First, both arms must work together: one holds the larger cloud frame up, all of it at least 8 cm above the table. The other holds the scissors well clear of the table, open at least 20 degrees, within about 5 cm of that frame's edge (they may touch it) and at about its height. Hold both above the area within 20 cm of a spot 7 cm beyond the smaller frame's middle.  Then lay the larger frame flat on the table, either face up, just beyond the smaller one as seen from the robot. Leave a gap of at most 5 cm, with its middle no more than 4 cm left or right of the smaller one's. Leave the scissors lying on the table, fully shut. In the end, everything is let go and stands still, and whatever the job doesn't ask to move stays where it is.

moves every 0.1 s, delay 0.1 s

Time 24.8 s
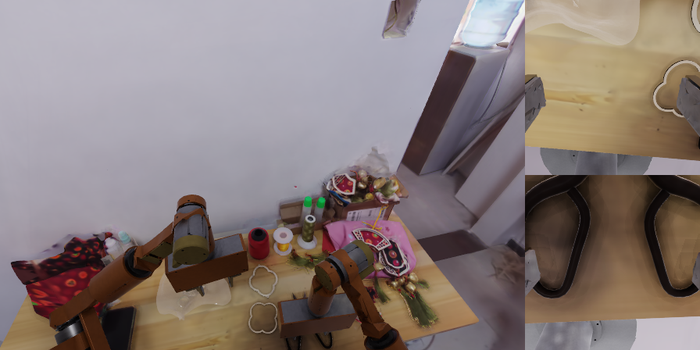C542 R529678295501600500599499512070e577649243 L474653312500600501595500532060e413632287 E500540

hold
R500504499
R500509499
R501509500
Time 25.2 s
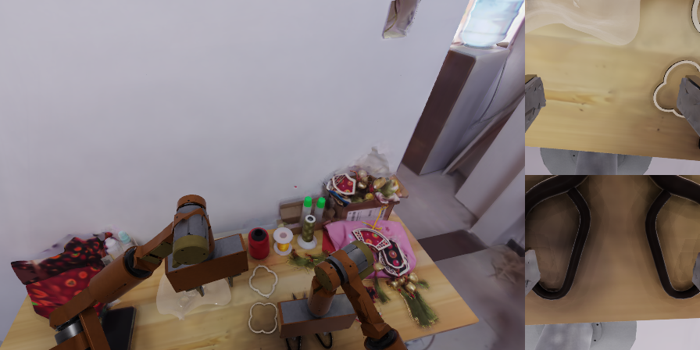C542 R529680295501600500599499512070e578650243 L474653312500600501595500531060e413632287 E500540

R501507500
R500506500e509502504
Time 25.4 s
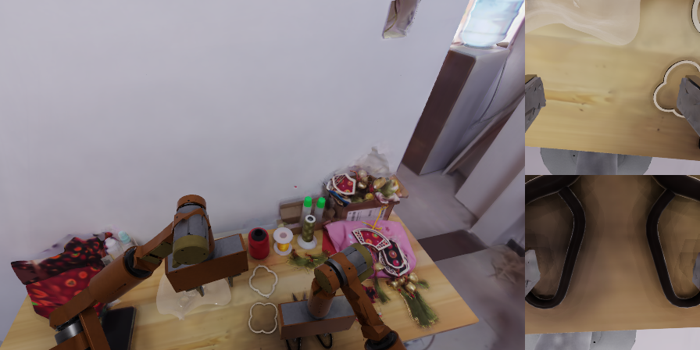C542 R530682295501600500599499512070e579650242 L474653312500600501595500531060e413632287 E500540

R500506500e510502506
R501503500500500500460
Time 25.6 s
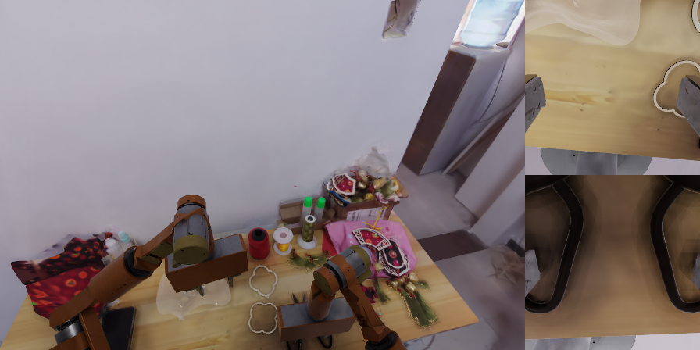C542 R530683295501600500599499513070e580650243 L474653312500600501595500531060e413632287 E500540

R500500500500501500460
R500500500500501500460
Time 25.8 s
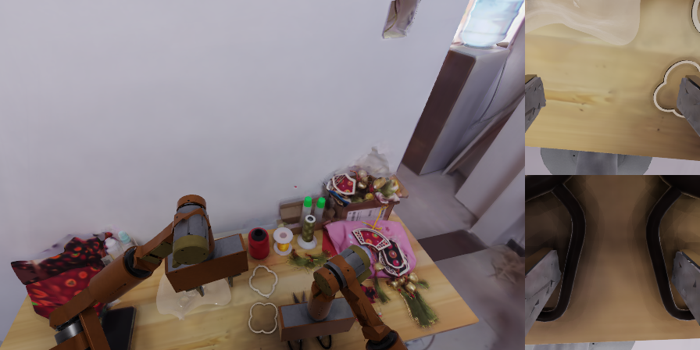C542 R530683295501600500599499512035e581650243 L474653312500600501595500531060e413632287 E500540

R500500501500500500473
R500500500500500500489
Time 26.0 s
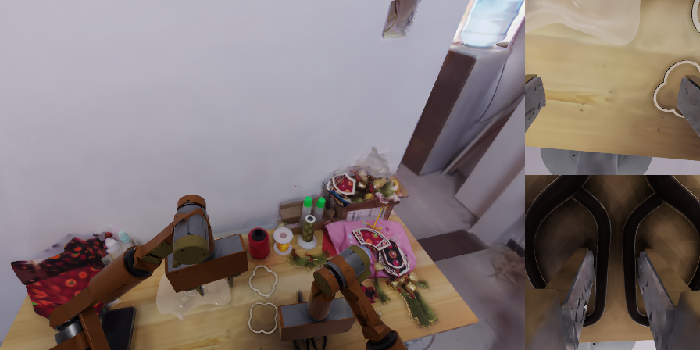C542 R530683295501600500599499512013e581650243 L474653312500600501595500531060e413632287 E500540

R500500500500500500495
R500500500500500500495
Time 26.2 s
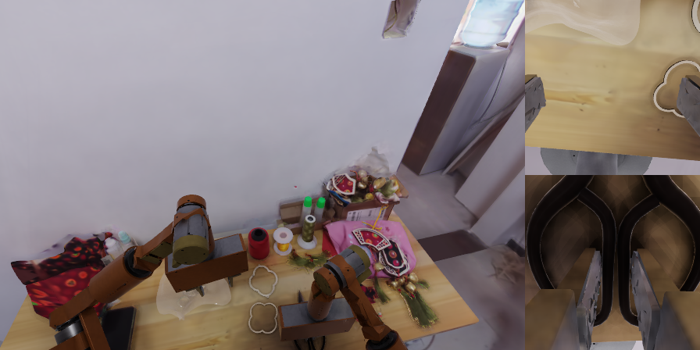C542 R530683295501600500599499512012e581650243 L474653312500600501595500531060e413632287 E500540

hold
R500500500500500500504
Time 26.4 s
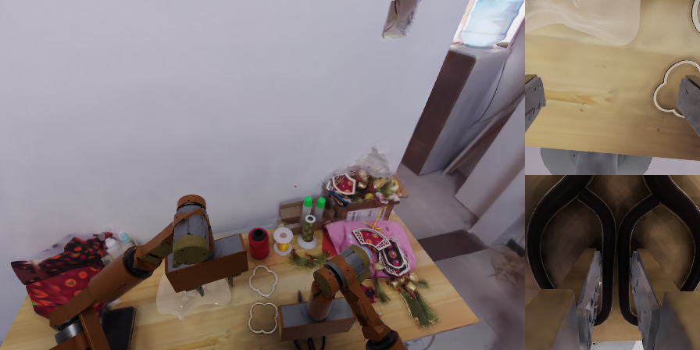C542 R530683295501600500599499512012e581650243 L474653312500600501595500531060e413632287 E500540

hold
hold
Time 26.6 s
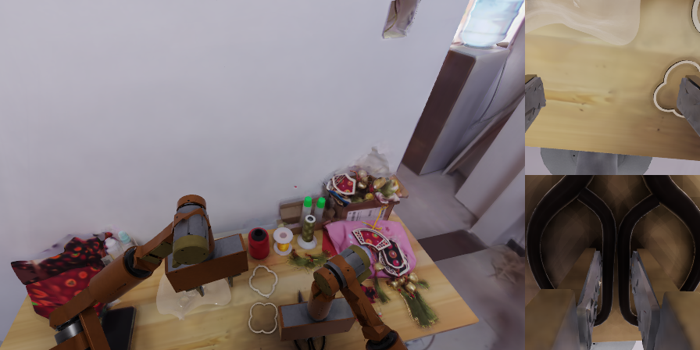C542 R530683295501600500599499512012e581650243 L474653312500600501595500531060e413632287 E500540

hold
R500500500500500500514
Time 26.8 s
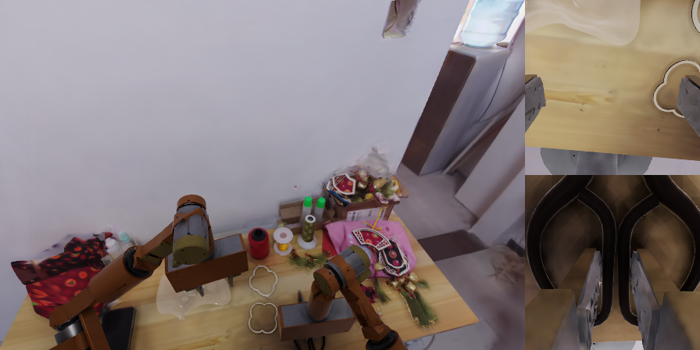C542 R530683295501600500599499512012e581650243 L474653312500600501595500531060e413632287 E500540

R499500500500500500509
hold
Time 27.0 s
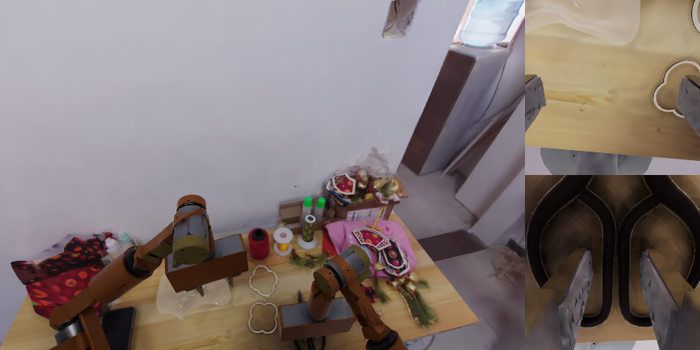C542 R530683295501600500599499512022e581650243 L474653312500600501595500531060e413632287 E500540

hold
hold
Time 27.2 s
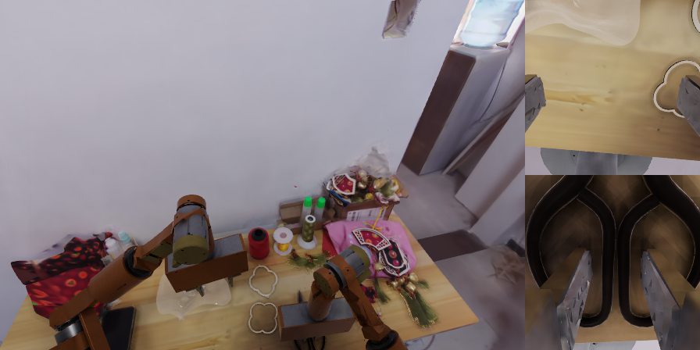C542 R530683295501600500599499512021e581650243 L474653312500600501595500531060e413632287 E500540

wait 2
R500488500
R500476500
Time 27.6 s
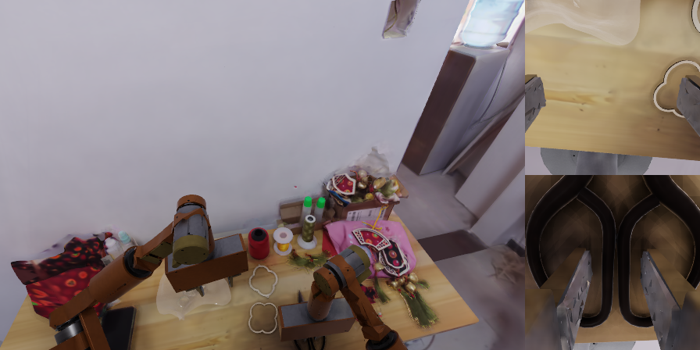C542 R530682295502600499599498512021e580650244 L474653312500600501595500531060e413632287 E500540

R505465499501500501538
R510458497501500501538
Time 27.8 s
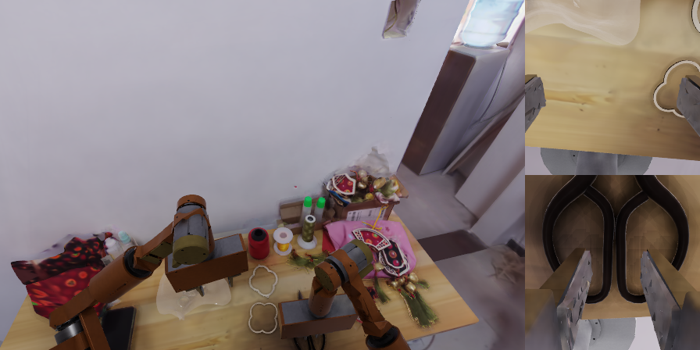C542 R531674294501600500599499512040e579649247 L474653312500600501595500531060e413632287 E500540

R513463496500500500519
R515471495
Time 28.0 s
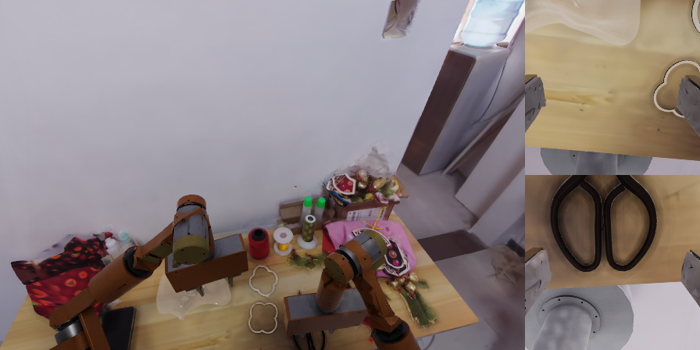C542 R533666293501600500599499512060e578648249 L474653312500600501595500531060e413632287 E500540

R511480496
R507487497
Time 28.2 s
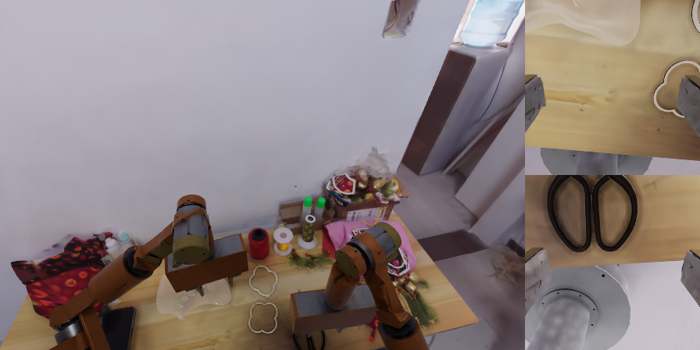C542 R536661292501600500599499512060e578647251 L474653312500600501595500531060e413632287 E500540

R503493499
hold
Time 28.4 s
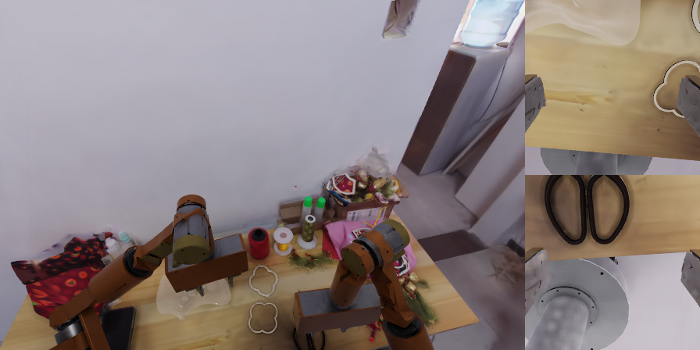C542 R537660292501600500599499512060e578647252 L474653312500600501595500531060e413632287 E500540

hold
hold
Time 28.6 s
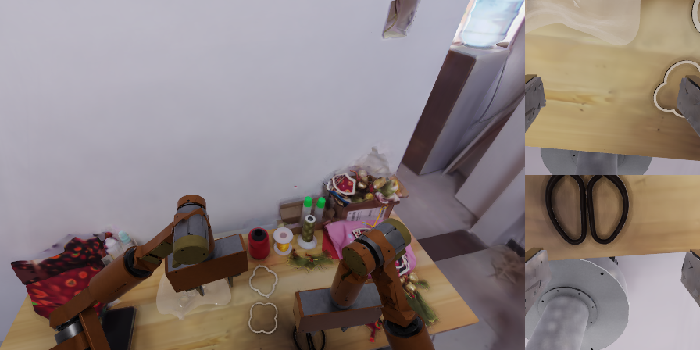C542 R537660292501600500599499512060e578647252 L474653312500600501595500531060e413632287 E500540

hold
hold
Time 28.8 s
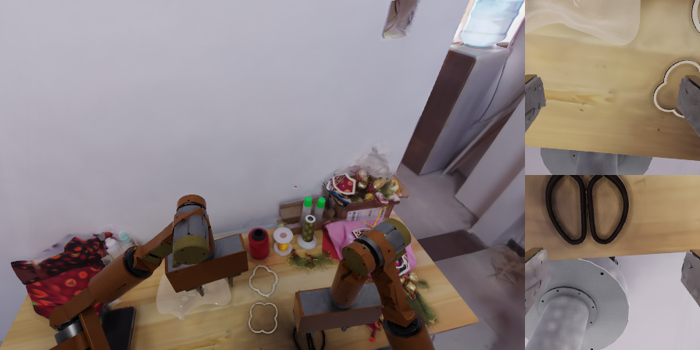C542 R537660292501600500599499512060e578647252 L474653312500600501595500531060e413632287 E500540

hold
hold
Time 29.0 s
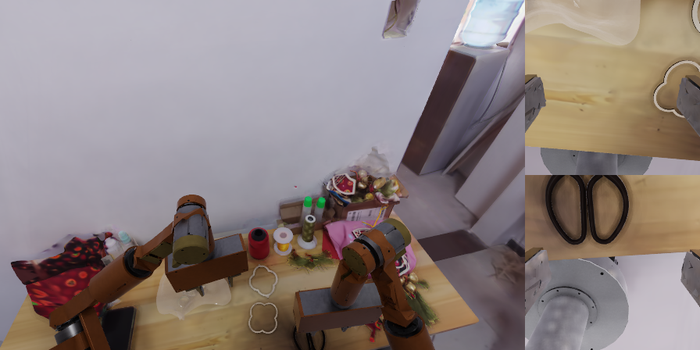C542 R537659292501600500599499512060e578647252 L474653312500600501595500531060e413632287 E500540

hold
hold
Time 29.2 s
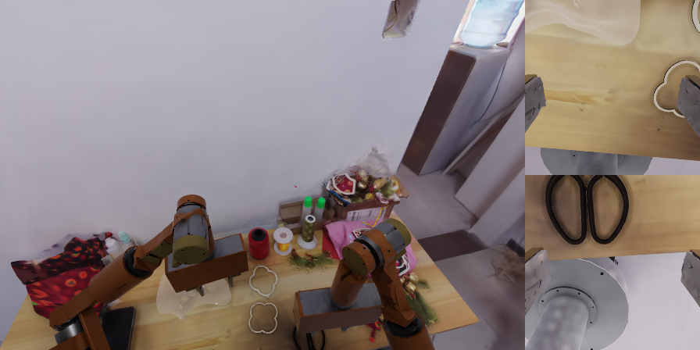C542 R537659292501600500599499512060e578647252 L474653312500600501595500531060e413632287 E500540

hold
hold
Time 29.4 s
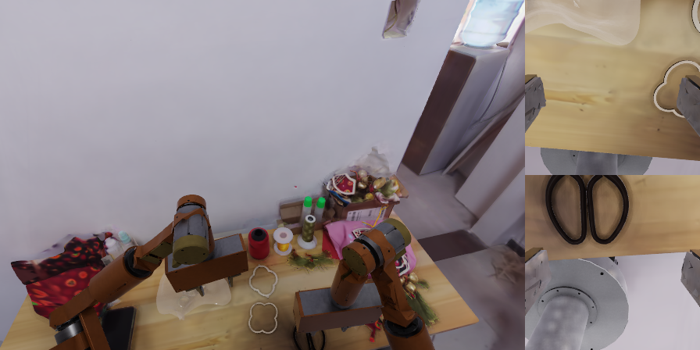C542 R537659292501600500599499512060e578647252 L474653312500600501595500531060e413632287 E500540

hold
hold
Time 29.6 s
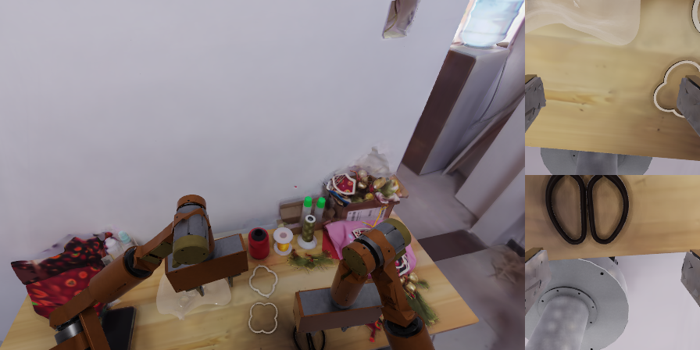C542 R537659292501600500599499512060e578647252 L474653312500600501595500531060e413632287 E500540

done
